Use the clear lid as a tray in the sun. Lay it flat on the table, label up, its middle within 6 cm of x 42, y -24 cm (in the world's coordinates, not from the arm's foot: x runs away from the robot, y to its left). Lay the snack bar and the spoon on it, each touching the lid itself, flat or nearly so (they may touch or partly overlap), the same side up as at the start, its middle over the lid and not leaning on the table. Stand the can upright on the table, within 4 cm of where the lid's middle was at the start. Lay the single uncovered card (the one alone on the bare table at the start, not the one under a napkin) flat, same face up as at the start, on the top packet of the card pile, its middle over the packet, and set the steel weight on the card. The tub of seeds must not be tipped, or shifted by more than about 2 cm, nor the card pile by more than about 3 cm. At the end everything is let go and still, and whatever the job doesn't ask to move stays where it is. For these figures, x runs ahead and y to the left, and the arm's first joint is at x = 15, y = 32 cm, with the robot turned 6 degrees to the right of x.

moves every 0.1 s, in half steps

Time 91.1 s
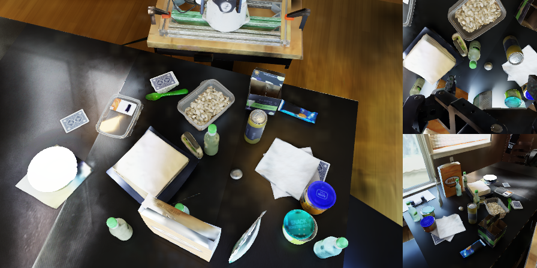C563 R511643402494596471599510514088e527579540

R479518492503512499460
R459538487503526499460
R439554481505538499460
R427564474504544500467
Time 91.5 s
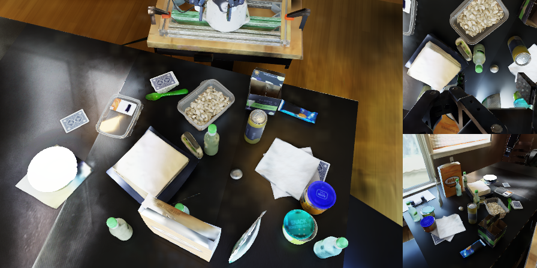C563 R506647402493596474600508503062e528577536

R422568471504546500476
R421568468506546501485
R423566469506546501494
R423566469505546503500
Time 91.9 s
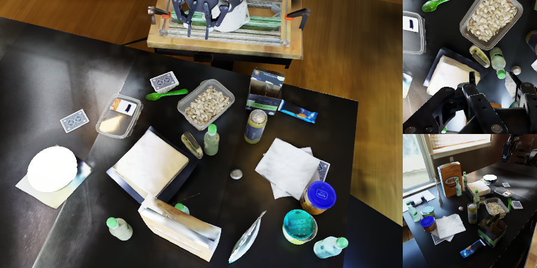C563 R496658399490597479598506481042e530571525

R423562469505548503500
R424560467505548503500
R423558465506546501500
R423556462504546500500
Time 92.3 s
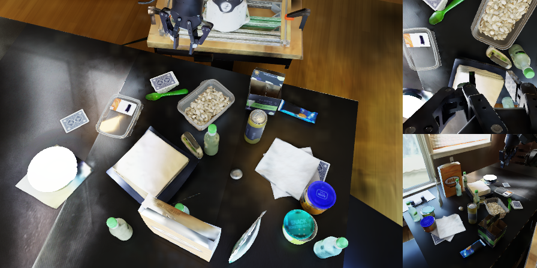C563 R487668396488598484591505460042e530566513

R421558461504546500500
R421560461504546500500
R421560461504546500500
R423560462504546500500
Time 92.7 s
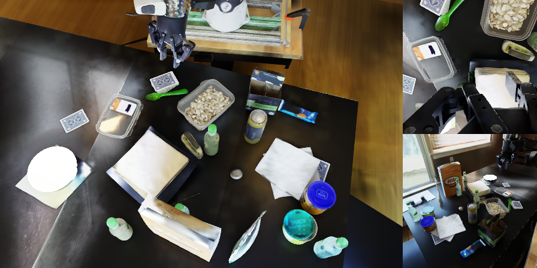C563 R478676393487599489582504443042e527563500

R422560459504546500500
R422562459504546498500
R422562459504546498500
R422562459504546498500
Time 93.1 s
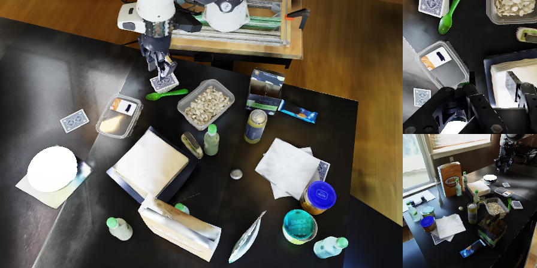C563 R467686389488599495565504424042e520563484

R421564461503546499500
R421564461501546498500
R418564462501544498500
R417564463501546498500
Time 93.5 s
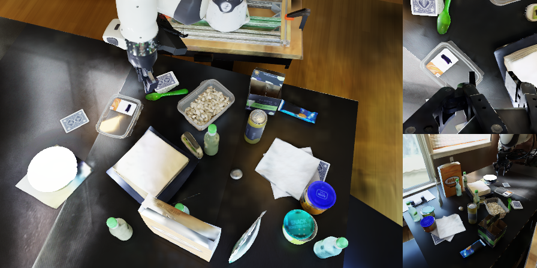C563 R458694386489599498549504413042e513565473

R417564463499546497500
R420564463499546497500
R421566461499546495500
R424566460499548495500
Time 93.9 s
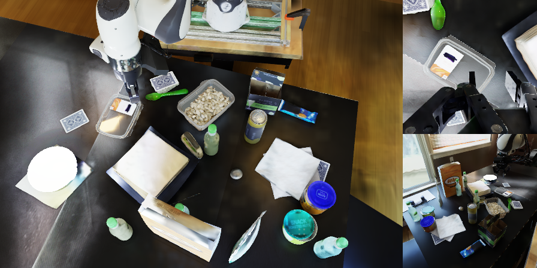C563 R446705382492600502527504404042e503570461

R425566458497548494500
R425568458496548495500
R425568458496548495500
R425568461496548495500
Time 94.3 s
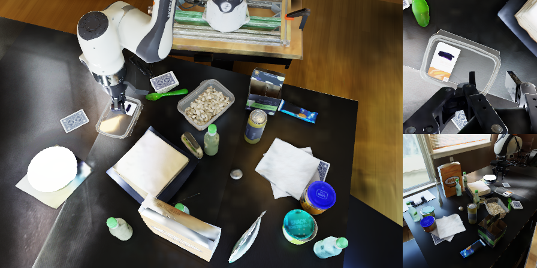C563 R437714379495600503505503400042e496577452

R445548468495536497500
R448546470495532497500
R453540470495532497500
R454536471495532497500
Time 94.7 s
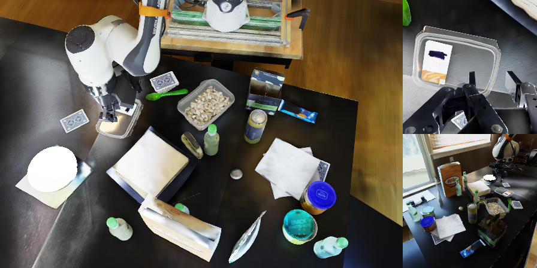C563 R431721376497600503491503400042e491583446

R463526476497524498500
R468526479497520498500
R473522482497520498500
R477520484497520498500
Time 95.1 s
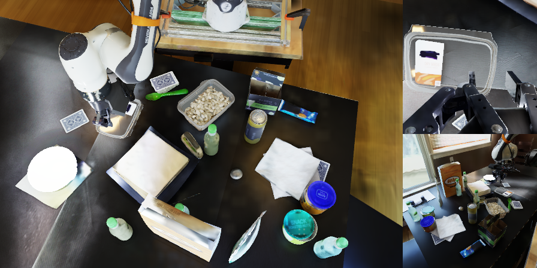C563 R426726374499600502481502402042e488587443

R479518485498518499500
R480516486498516499500
R480516486497516498500
R482516487497516498500
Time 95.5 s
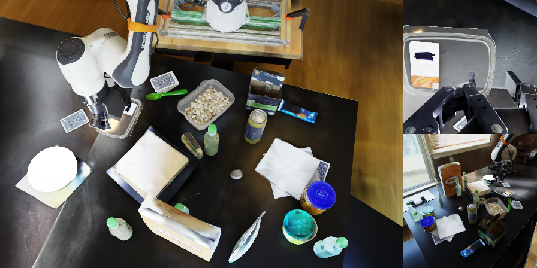C563 R424729373499600502475502403042e486590441

R482514487497514498500
R484508488497512501500
R488504488497508501500
R490500489497508501500
